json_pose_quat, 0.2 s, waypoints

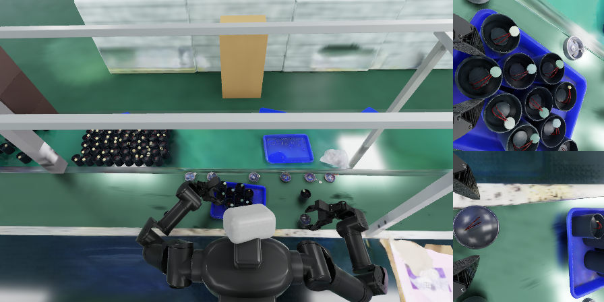R 323 -366 58, 9 55 -83, 99 -17 0, 81. L 458 123 63, 19 -53 -83, -94 -34 0, 62. Camera -143 42 1420, 57 3 -82, 2 -100 -3
{"right": {"position": [0.323, -0.366, 0.058], "rotation": [0.188, -0.731, -0.618, -0.222], "gripper": 0.081}, "left": {"position": [0.458, 0.123, 0.063], "rotation": [0.167, 0.781, -0.551, 0.241], "gripper": 0.062}}

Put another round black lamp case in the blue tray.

{"right": {"position": [0.324, -0.366, 0.055], "rotation": [0.188, -0.731, -0.618, -0.223], "gripper": 0.082}, "left": {"position": [0.459, 0.124, 0.056], "rotation": [0.169, 0.782, -0.551, 0.239], "gripper": 0.020}}
